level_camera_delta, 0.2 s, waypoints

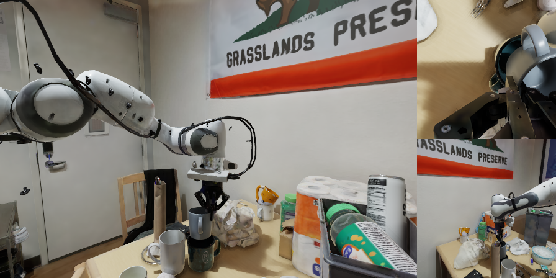R 10 364 699, -4 99 -14, -95 1 32, 5. Camera 545, 0 12 99, 100 0 0

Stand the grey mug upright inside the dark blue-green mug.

R501509497500500500495
